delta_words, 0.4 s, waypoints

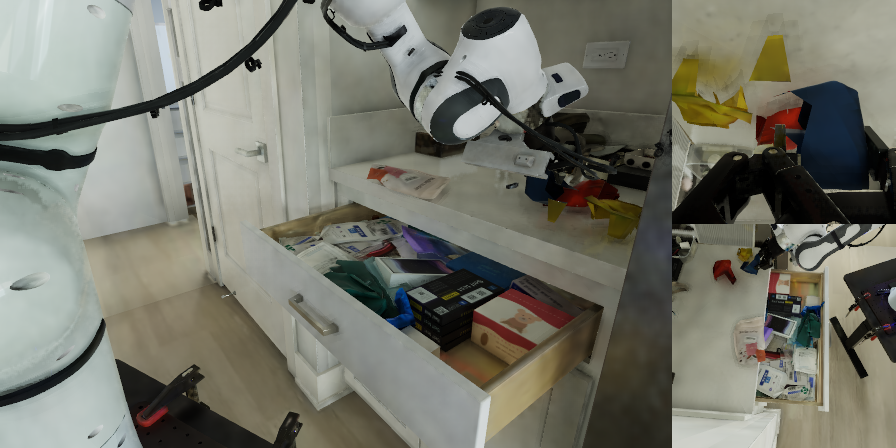R 378 208 731, 53 71 45, -65 -1 76, 55. Camera 316, -1 38 93, 100 3 0

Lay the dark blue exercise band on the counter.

R right 44 down 21 away 34 tipaway 5 cw 5 tipright 8 close 37
